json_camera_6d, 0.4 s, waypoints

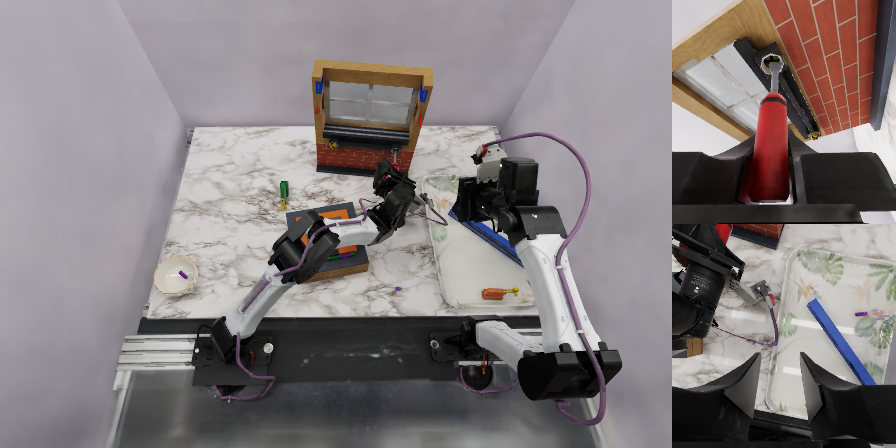R 314 -45 849, -17 -31 94, 98 -18 11, 42. L 139 -173 1014, 9 -82 57, -43 48 77, 19. Camera 949, 0 -50 -87
{"right": {"position": [0.314, -0.045, 0.849], "rotation": [-0.136, -0.935, -0.329, 0.977, -0.182, 0.114], "gripper": 0.042}, "left": {"position": [0.139, -0.173, 1.014], "rotation": [0.900, 0.312, 0.306, -0.427, 0.482, 0.765], "gripper": 0.019}}

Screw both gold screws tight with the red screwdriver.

{"right": {"position": [0.314, -0.045, 0.849], "rotation": [-0.136, -0.935, -0.329, 0.977, -0.182, 0.114], "gripper": 0.042}, "left": {"position": [0.139, -0.171, 1.017], "rotation": [0.922, 0.285, 0.263, -0.377, 0.500, 0.780], "gripper": 0.000}}
